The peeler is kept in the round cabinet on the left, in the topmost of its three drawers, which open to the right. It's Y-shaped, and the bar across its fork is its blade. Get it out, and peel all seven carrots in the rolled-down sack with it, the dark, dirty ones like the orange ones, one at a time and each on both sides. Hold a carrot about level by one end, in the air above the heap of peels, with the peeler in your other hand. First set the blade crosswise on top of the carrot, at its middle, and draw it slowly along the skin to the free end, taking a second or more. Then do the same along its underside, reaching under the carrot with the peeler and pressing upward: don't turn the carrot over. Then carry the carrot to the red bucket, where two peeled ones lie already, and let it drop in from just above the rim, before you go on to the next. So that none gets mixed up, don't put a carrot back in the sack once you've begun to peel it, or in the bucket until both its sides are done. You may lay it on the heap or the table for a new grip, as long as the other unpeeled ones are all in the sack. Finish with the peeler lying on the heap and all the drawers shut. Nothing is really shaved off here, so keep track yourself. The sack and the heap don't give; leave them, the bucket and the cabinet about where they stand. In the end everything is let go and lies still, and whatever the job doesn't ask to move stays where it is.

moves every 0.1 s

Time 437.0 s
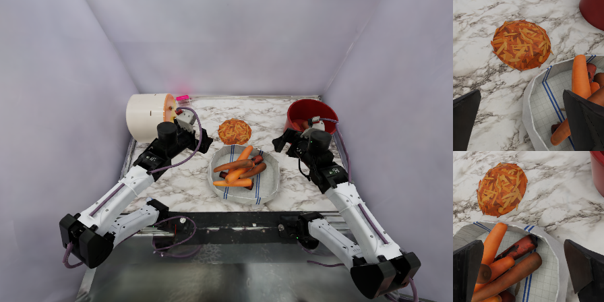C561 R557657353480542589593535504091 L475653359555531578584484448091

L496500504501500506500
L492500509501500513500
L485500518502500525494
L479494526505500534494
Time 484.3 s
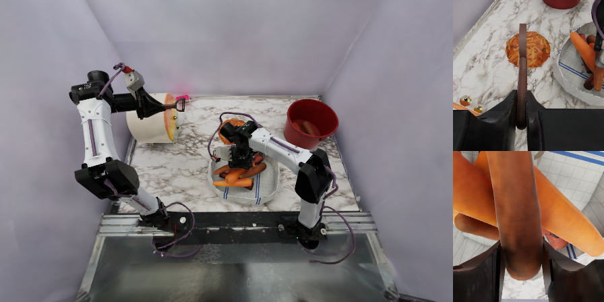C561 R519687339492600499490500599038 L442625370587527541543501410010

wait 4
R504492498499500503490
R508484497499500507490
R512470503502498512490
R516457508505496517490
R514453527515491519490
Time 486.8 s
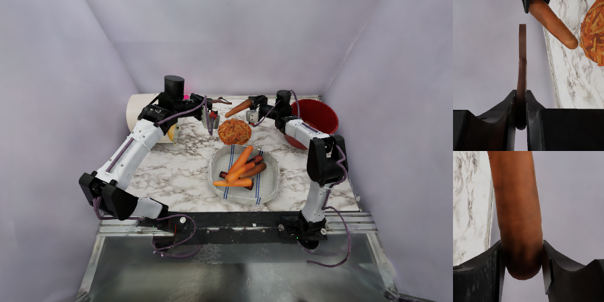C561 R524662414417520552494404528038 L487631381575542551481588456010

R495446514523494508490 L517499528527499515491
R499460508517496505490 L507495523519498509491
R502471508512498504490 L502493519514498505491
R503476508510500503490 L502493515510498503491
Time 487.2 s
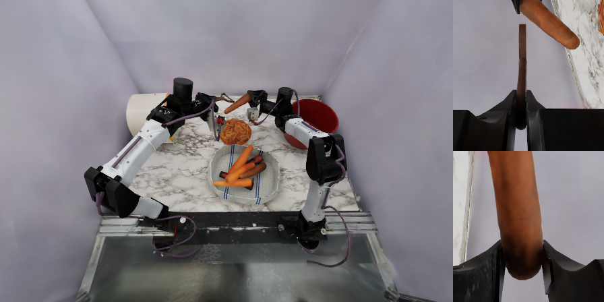C561 R522655414414512549497402519038 L489632385571542556471591469010

R504478509510500503490 L503495512507498502491
R504480509509501503490 L503496511506498501491
R503486507507501502490 L504497511505499501491
R502493504504501501490 L503497509504499501491
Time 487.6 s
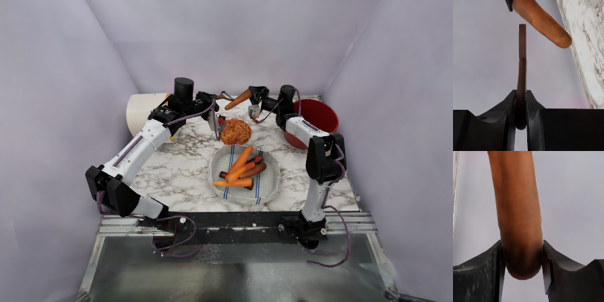C561 R523650417414507550499401512038 L489632387570541558470591472010

R500497501 L502497506503500500491
L501495503
L501493500
L500494499
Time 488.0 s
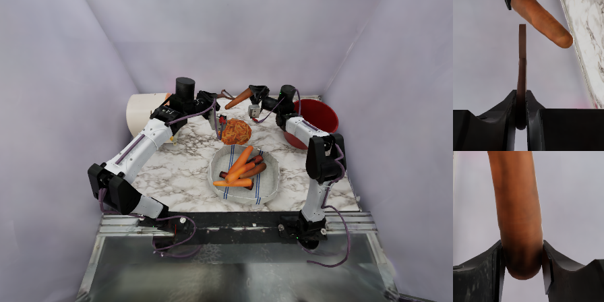C561 R523649417414506550499401510038 L489631388570540559470592473010

L500496499
L500497499
L500497498
L500497498
L500497499
L500497499
L500497499
L500497499
L500497499
L500497499
L500498499
hold
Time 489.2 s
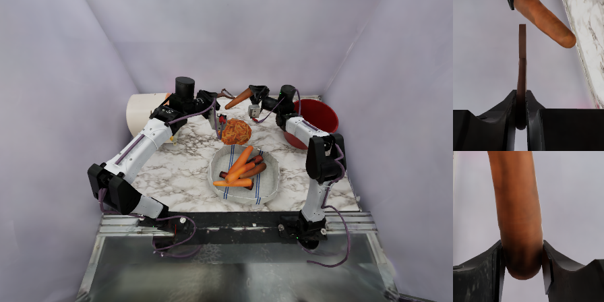C561 R523649417414506550499401510038 L490631388570539559470592474010

hold
hold
hold
hold
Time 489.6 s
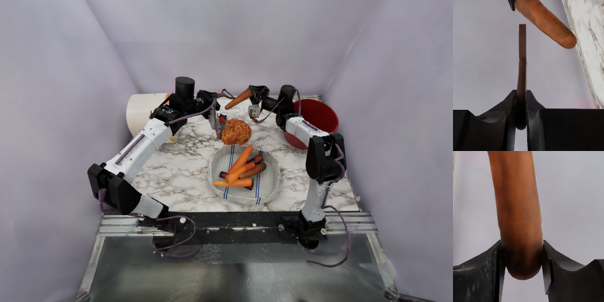C561 R523650417414506550499401511038 L490631388571539559470592474010

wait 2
L517503508
L534506516
L543513522
L543524526499498501491
L524532522498495501491
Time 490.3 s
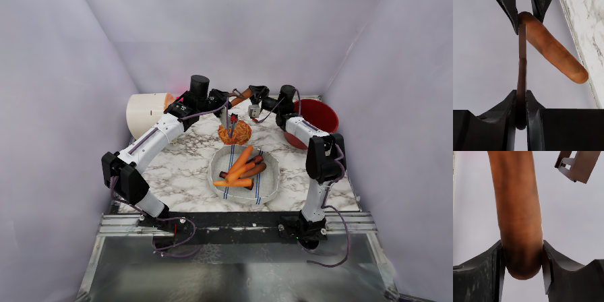C561 R523650417414506550499401511038 L502634392572541556468591475010

L510528517500494500491
L502522512502495498491
L500530508500496499491
L498532504499496500491
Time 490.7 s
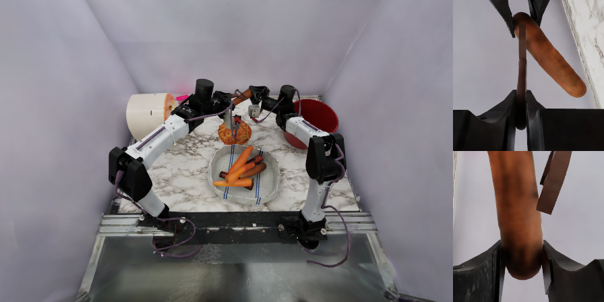C561 R523651417414507551499401512038 L504637394572538558470592477010

R499497499 L495529501498496501491
R499496499 L489528496496496502491
R499496499 L484528492495496502491
R499496499 L480528489494496503491
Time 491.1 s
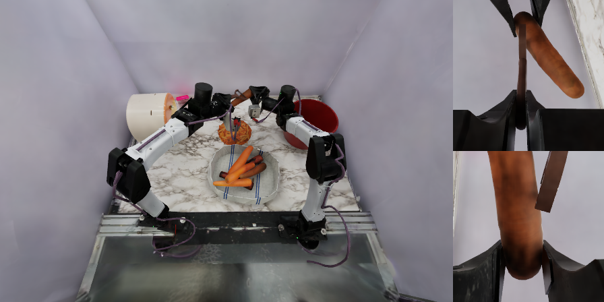C561 R523651417414507550499401513038 L503638393573534559472594480010

R500496501 L479529487494497503491
R501496501 L479529488493497504491
R501497501 L478530489493497504491
R501498501 L477531490493497504491
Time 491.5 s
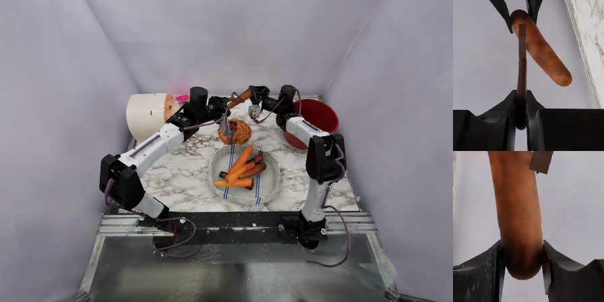C561 R523650417414507550499401511038 L500638389573534560472594481010

L477532489493497504491
L476532489492497504491
L477533490492498504491
L477533490492498504491
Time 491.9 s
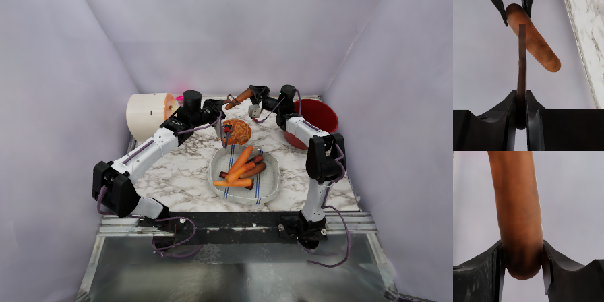C561 R523649417414506550499400510038 L495638386573533560473594481010

L477532489492498504491
L477529488492498504491
R500502500 L476527487492498504491
R500502500 L474524484493498504491
